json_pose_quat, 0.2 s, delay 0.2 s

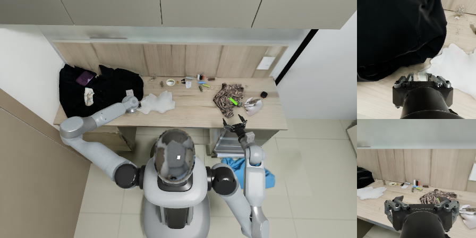R 415 -329 201, 92 25 -28, 27 -96 2, 101. L 569 315 22, 43 10 -90, 24 -97 0, 35. Camera -154 -16 1257, 46 1 -89, 2 -100 0
{"right": {"position": [0.415, -0.329, 0.201], "rotation": [0.075, -0.793, -0.113, -0.594], "gripper": 0.101}, "left": {"position": [0.569, 0.315, 0.022], "rotation": [0.026, -0.967, -0.119, -0.223], "gripper": 0.035}}

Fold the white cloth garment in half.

{"left": {"position": [0.569, 0.315, 0.017], "rotation": [0.028, -0.968, -0.119, -0.221], "gripper": 0.000}}
